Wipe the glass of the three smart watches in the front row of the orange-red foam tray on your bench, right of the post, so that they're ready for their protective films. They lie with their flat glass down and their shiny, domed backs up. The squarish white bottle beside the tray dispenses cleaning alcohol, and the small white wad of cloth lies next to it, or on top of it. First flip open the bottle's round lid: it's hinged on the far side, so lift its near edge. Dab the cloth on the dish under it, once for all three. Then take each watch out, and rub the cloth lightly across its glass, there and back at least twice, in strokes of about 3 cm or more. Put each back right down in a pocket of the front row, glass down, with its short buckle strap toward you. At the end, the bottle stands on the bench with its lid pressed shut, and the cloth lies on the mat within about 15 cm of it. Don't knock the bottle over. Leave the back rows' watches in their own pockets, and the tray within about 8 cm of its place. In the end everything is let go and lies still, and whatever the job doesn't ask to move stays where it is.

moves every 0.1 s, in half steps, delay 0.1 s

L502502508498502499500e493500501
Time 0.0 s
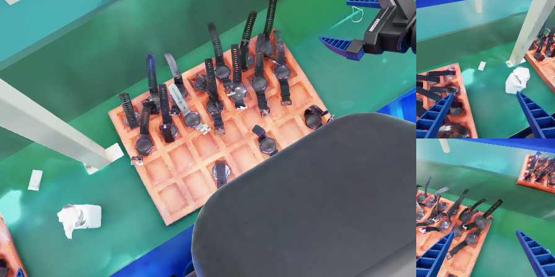C577 R566666354435560548560501580102e635611260 L401668226488559580598497518102e469643150

L511506534495510497500e472496500
L523512568489522499500e444492501
L537518590485530498500e424486505
L553524594479534500500e409478511
L561530587476536502500e403470514
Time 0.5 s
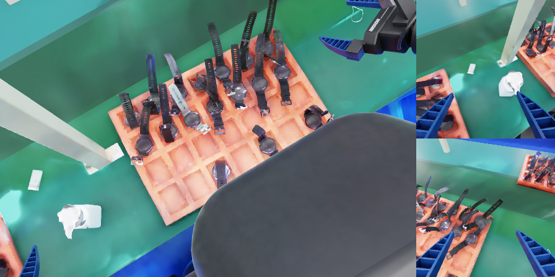C577 R566666354435560548560501580102e635611260 L407672240501567575600496503102e457640151

L566536570472536505500e401462520
L564540550470532508500e408458524
L557540530472528509500e420456524
L546534512476524510500e435456521
L531528502481516510500e453464517
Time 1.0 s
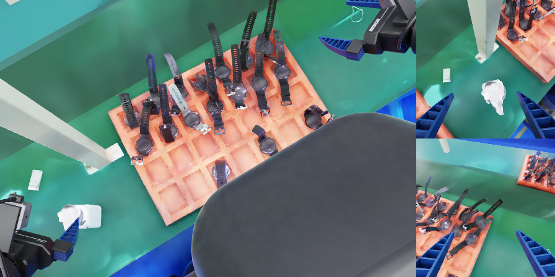C577 R566666354435560548560501580102e635611260 L422682254514585551597499475102e434630156

L517518498490510506500e474478510
L507506499496504502500e491492504
hold
hold
hold
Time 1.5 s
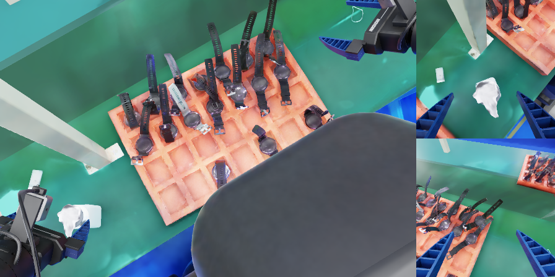C577 R566666354435560548560501580102e635611260 L424685254514587547596500472102e429626158

hold
L501504498500502500474
L503508499500502500474
L502510501500502500486
L502510501e491486500
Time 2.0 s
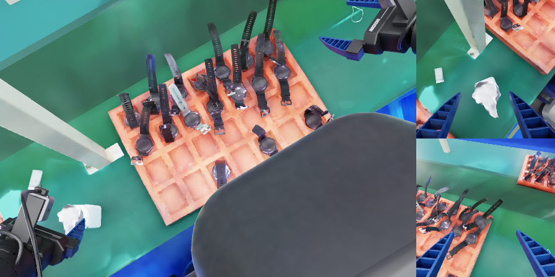C577 R566666354435560548560501580102e635611260 L425685253514588546595500470078e429626158

L499508502e491484500
L499510497
L501510498499502497500
L500508500
L501506503
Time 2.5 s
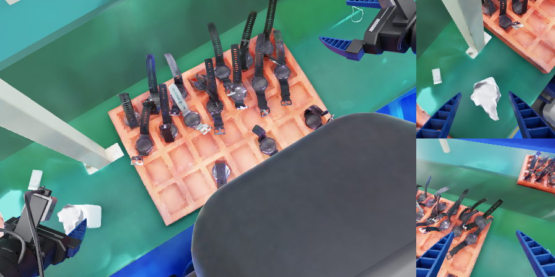C577 R566666354435560548560501580102e635611260 L425688253515588546595500469077e428625158

L502506501
L500506500
L499508502
L500508500
L500508500
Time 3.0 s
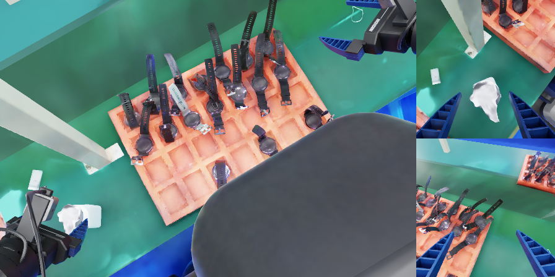C577 R566666354435560548560501580102e635611260 L425689253515588546595500469077e428625158

L499506502
hold
hold
hold
hold
L500500500500500500460
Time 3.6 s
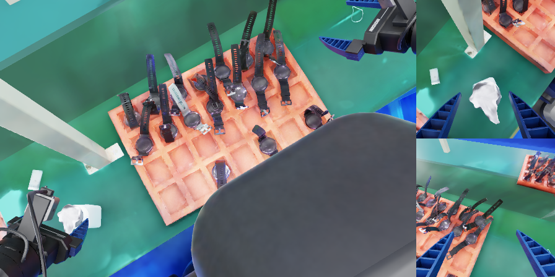C577 R566666354435560548560501580102e635611260 L425690254516588546595500469077e429626158

L500500500500500500460
L500500500500500500460
L500500500500500500460
L500500500500500500460
L500500500500500500460
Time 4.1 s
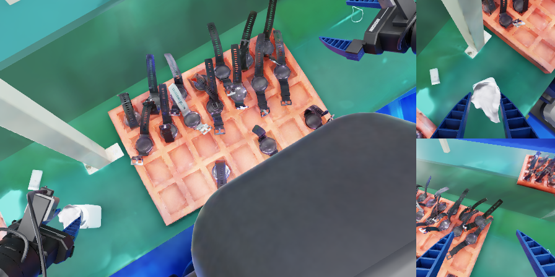C577 R566666354435560548560501580102e635611260 L425690254515588546595500469043e429626158

L500500500500500500460
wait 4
L500486500
L500470500
L498442499
L498422499
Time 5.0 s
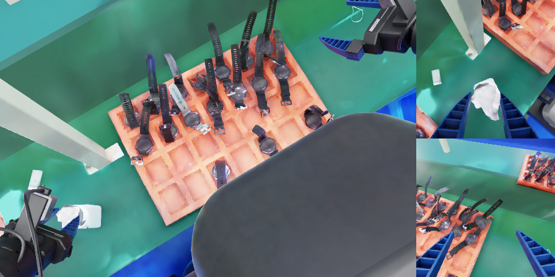C577 R566666354435560548560501580102e635611260 L425686254516587546595499469043e428624158

L496450500
L496486500e492480498
Le495486497
L502500497
L502500497
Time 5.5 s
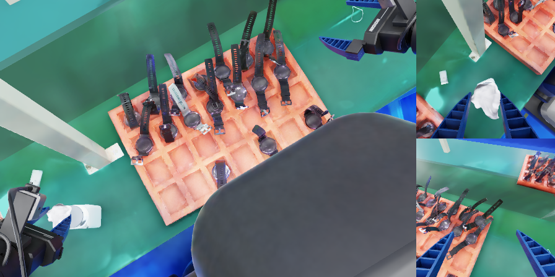C577 R566666354435560548560501580102e635611260 L425678254515587546595500469043e425619158

hold
hold
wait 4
L497500489500496500490
L495502476500494500490
L495504472500492500490
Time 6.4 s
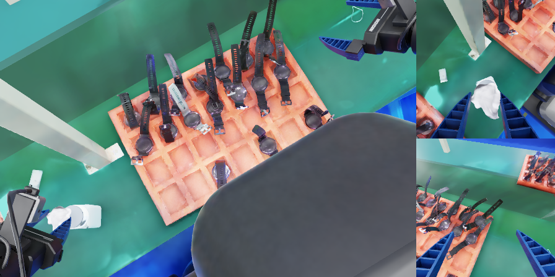C577 R566666354435560548560501580102e635611260 L424678252515588546595500470043e426618156

L494502474500492500490
L492502473502492501490e523486472
L492502473502492501490e524484470
L496504475498494499490
L496506479500494500490
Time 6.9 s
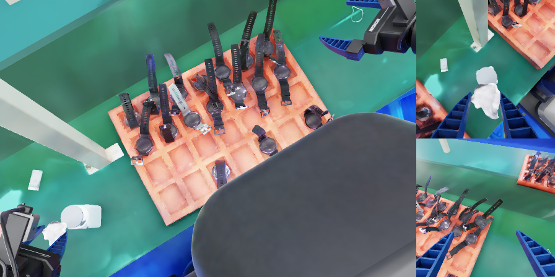C577 R566666354435560548560501580102e635611260 L423678245511588547597500476043e432616149

L495510476500492500490
L494512474500492500490
L493512475500492500490
L493512475500492500490
L491512474502492501490
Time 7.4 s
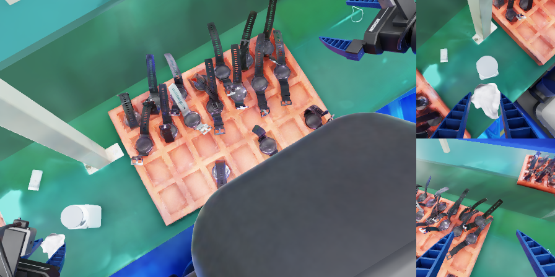C577 R566666354435560548560501580102e635611260 L422681238508588547599500483043e439617145

L491514474502492501490
L495510484
L496512486500494500490
L493518484500494500490
L495524481500492500490
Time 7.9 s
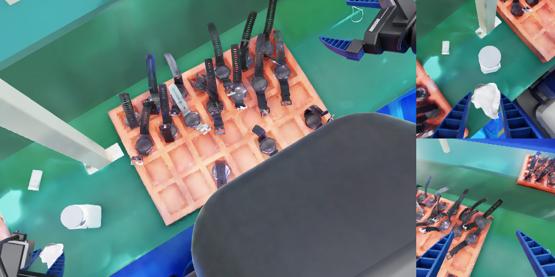C577 R566666354435560548560501580102e635611260 L420684234506587548599500488043e444617142

L497526480500492500490
L497526480499492497490
L497524480499492497490
L496524482500492500490
L499520486
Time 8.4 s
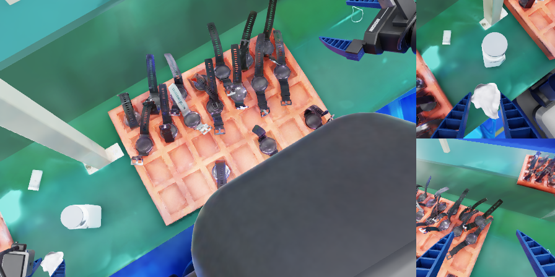C577 R566666354435560548560501580102e635611260 L419690229502587549600500495043e450619140

L500522488500496500490
L499528490500494500490
L500532491498492499490
L499530493499492497490
L500528496501492498490
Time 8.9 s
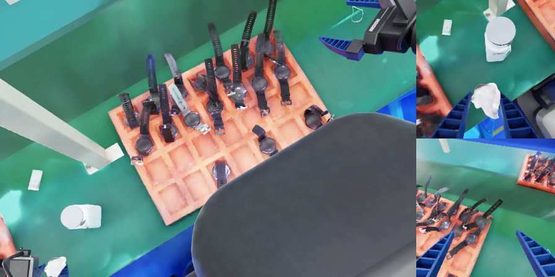C577 R566666354435560548560501580102e635611260 L418696226500588548600500501043e454621139

L499530493502492501490
L501530494500494500490
L500522496500496500490
L500522500
L502528501
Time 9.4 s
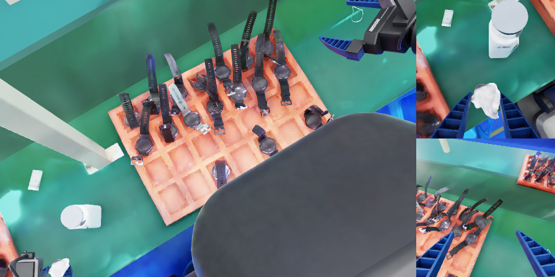C577 R566666354435560548560501580102e635611260 L418702225497588548600501505043e457624140

L503530502
L501530503
L501530503
L502530501
L503522502
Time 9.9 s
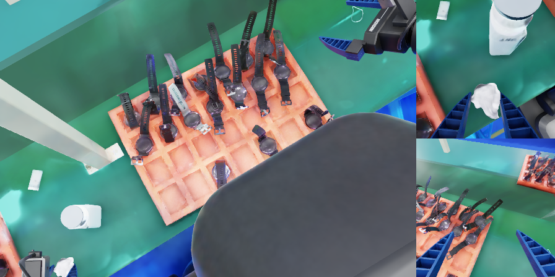C577 R566666354435560548560501580102e635611260 L418709225497588548600501505043e457628141

L502522504
L500522504
L500522504
L500520504
L502520505
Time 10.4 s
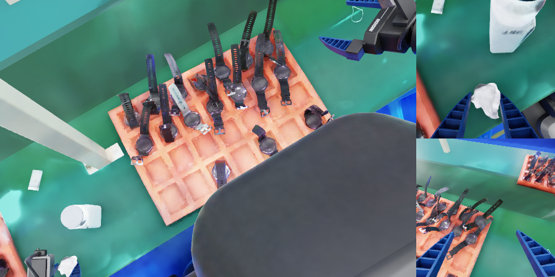C577 R566666354435560548560501580102e635611260 L418714225497588548600501505043e458630143

L502518505
L502514504
L502512505
L500510509
L499508511
